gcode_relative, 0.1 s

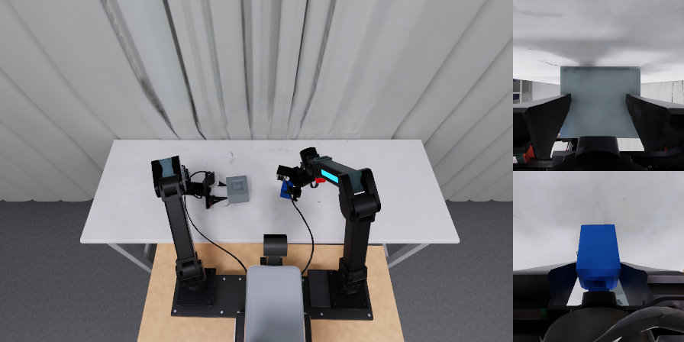R 376 -72 106, 11 47 -88, -97 26 2, 46. L 386 200 38, 13 -90 -41, 99 14 0, 60. Camera -185 43 1132, 53 1 -85, 2 -100 0

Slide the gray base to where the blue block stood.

T1 G91 G1 X1.4 Y-0.1 Z8.6 A0.1 B-0.4 C0.0 S0.0
T2 G91 G1 X1.5 Y-9.6 Z0.3 A0.0 B-0.1 C-1.2 S60.0
